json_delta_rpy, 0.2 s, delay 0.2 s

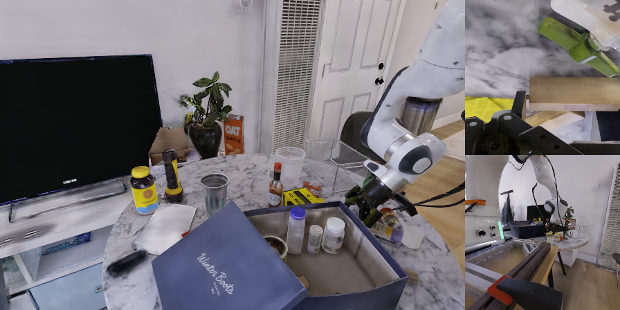R 483 -141 21, 41 42 -81, -71 71 1, 88. Camera 254 579 577, 65 -62 -43, -69 -72 0

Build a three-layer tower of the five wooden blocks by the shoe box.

{"arm": {"position": {"x": -0.4, "y": -0.1, "z": 0.3}}}
